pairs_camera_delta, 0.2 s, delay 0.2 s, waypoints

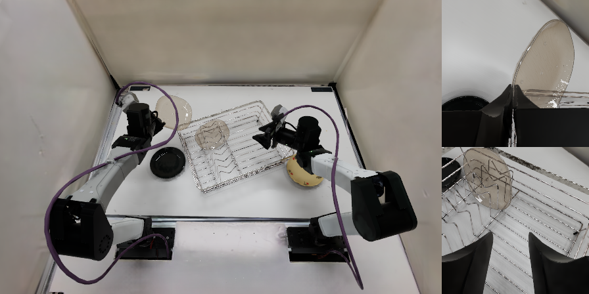R 143 -55 831, -80 -38 46, 57 -72 40, 42. L -242 -103 832, -14 -52 84, 80 -56 -22, 3. Camera 855, -1 -51 -86

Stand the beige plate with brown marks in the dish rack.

R: position x=+54 y=+25 z=-12 rotation rx=-10.5 ry=-1.3 rz=+12.2 grip=+1 | L: position x=+35 y=-20 z=-40 rotation rx=+4.3 ry=-3.2 rz=+12.1 grip=-3
